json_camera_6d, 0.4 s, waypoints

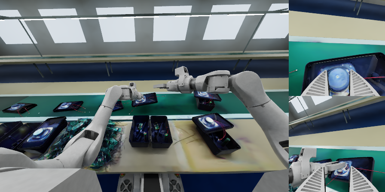R 96 -63 622, -57 -2 82, 82 4 57, 52. L -45 5 849, 22 8 97, 97 -11 -21, 46. Base. Camera 654, -2 -83 -56
{"right": {"position": [0.096, -0.063, 0.622], "rotation": [0.043, -0.999, 0.001, 0.822, 0.036, 0.568], "gripper": 0.052}, "left": {"position": [-0.045, 0.005, 0.849], "rotation": [-0.088, -0.991, 0.097, 0.972, -0.107, -0.209], "gripper": 0.046}, "base": [0.000, 0.000, 0.000]}

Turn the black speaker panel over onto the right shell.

{"right": {"position": [0.060, -0.085, 0.622], "rotation": [0.050, -0.999, 0.015, 0.816, 0.049, 0.576], "gripper": 0.054}, "left": {"position": [-0.077, -0.007, 0.821], "rotation": [-0.278, -0.960, 0.042, 0.921, -0.279, -0.273], "gripper": 0.001}, "base": [0.000, 0.000, 0.000]}
